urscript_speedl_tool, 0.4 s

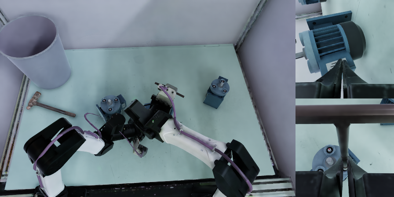R 90 754 388, 46 33 82, 87 1 -49, 7. L 17 862 362, 88 35 33, -33 94 -12, 2. Camera 926, 2 88 47, 100 -2 0

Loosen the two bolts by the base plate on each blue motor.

speedl(in_tool([0.001, -0.002, 0.000, 0.00, 0.00, 0.00]), a=5) # right
rq_move(255) # right
speedl(in_tool([0.000, 0.000, 0.000, 0.00, 0.00, 0.00]), a=5) # left
rq_move(250) # left
